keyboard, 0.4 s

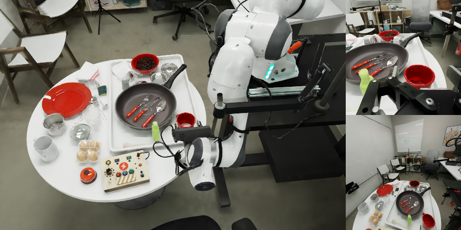R 54 909 694, -13 22 97, 99 2 13, 88. Camera 1072, -1 78 63, 100 1 0

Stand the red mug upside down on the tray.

> f1 x1
